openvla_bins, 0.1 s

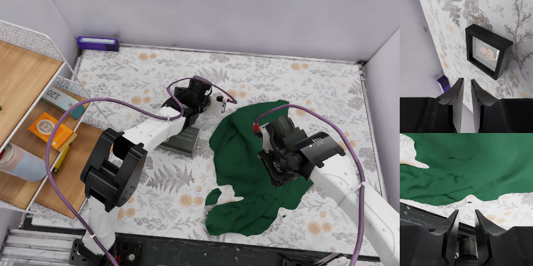R 215 129 732, -7 26 96, 90 -39 17, 20. L -58 -138 904, 3 -39 92, -10 91 40, 12. Camera 854, 2 -39 -92

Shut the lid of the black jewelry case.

128 128 128 128 128 128 55 128 128 128 129 128 128 33
